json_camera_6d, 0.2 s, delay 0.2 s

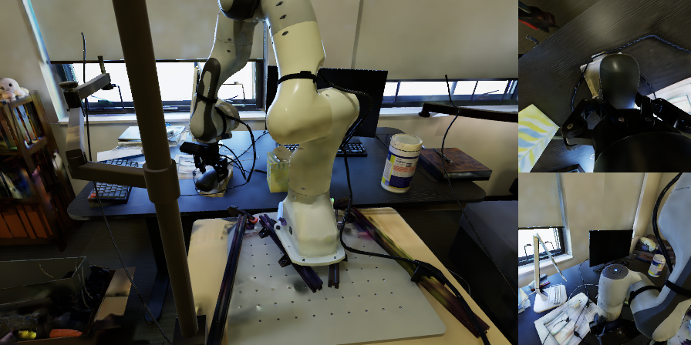R -190 23 1193, 0 87 49, -91 -20 36, 68. Camera 628, 0 -88 -48
{"arm": {"position": [-0.190, 0.023, 1.193], "rotation": [-0.411, 0.443, -0.797, -0.912, -0.198, 0.360], "gripper": 0.068}}

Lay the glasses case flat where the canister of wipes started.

{"arm": {"position": [-0.154, -0.066, 1.155], "rotation": [-0.413, 0.438, -0.798, -0.911, -0.197, 0.363], "gripper": 0.028}}
